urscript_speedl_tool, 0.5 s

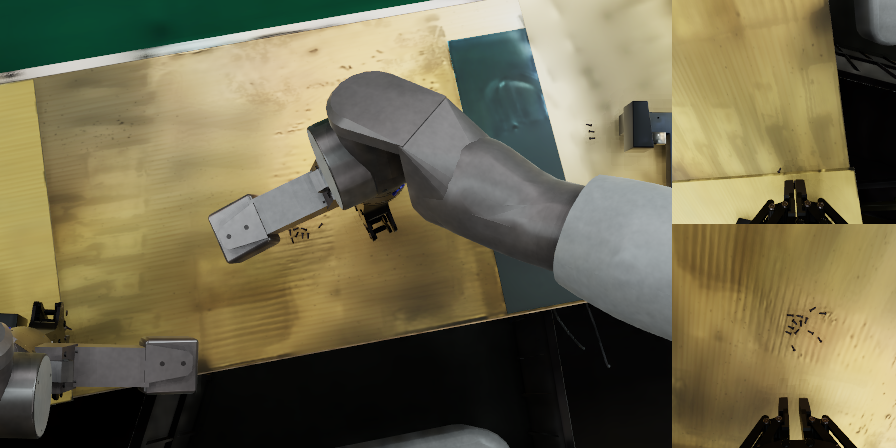R 28 938 190, 1 100 3, -38 -2 93, 10. L -272 945 49, -8 99 14, -2 14 -99, 1. Camera 968, 0 98 18, 100 0 0

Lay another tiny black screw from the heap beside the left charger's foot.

speedl(in_tool([0.071, 0.005, 0.016, 0.04, 0.04, -0.11]), a=5) # right
rq_move(223) # right
speedl(in_tool([-0.006, 0.004, 0.001, 0.01, 0.00, 0.03]), a=5) # left
rq_move(255) # left
